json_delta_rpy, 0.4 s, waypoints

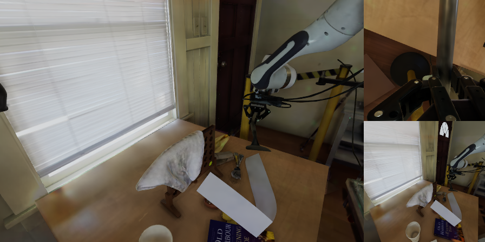R 487 -402 125, 15 3 -99, 97 20 15, 21. Camera 424 521 597, 41 -79 -46, -90 -44 -6

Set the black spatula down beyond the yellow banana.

{"arm": {"position": {"x": 65.6, "y": -40.8, "z": -3.9}, "rotation": {"roll": 0.4, "pitch": 1.0, "yaw": -19.3}, "grip": 0.00}}
